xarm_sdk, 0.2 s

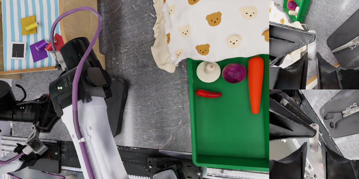R 238 -54 226, -25 71 -65, 45 -51 -73, 29. L 251 -22 230, -12 -85 -52, -43 52 -74, 15. Camera 301 -349 675, -1 29 -96, 1 -96 -29
right.set_servo_cartesian([237.9, -53.9, 225.7, -131.8, -11.3, 29.4])
right.set_gripper_position(287)
left.set_servo_cartesian([250.7, -22.4, 229.6, -125.0, -25.2, -171.4])
left.set_gripper_position(151)

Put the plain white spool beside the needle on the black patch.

right.set_servo_cartesian([240.1, -60.6, 231.6, -131.3, -12.2, 28.5])
right.set_gripper_position(290)
left.set_servo_cartesian([248.8, -20.3, 227.9, -125.9, -25.3, -171.0])
left.set_gripper_position(0)
